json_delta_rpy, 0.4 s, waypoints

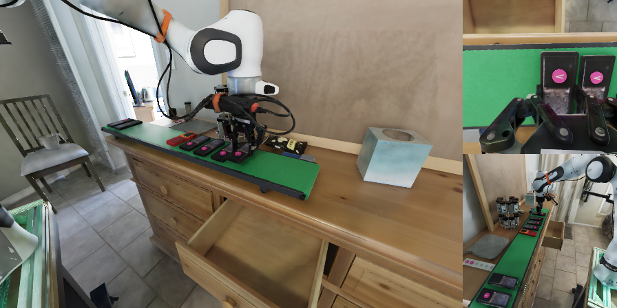R 614 -260 76, -2 1 -100, -22 98 1, 53. Camera 250 -611 335, 59 66 -47, 73 -68 -4

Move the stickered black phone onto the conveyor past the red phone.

{"arm": {"position": {"x": 8.9, "y": -4.2, "z": -5.3}, "rotation": {"roll": -0.3, "pitch": -1.2, "yaw": 1.5}, "grip": 0.15}}
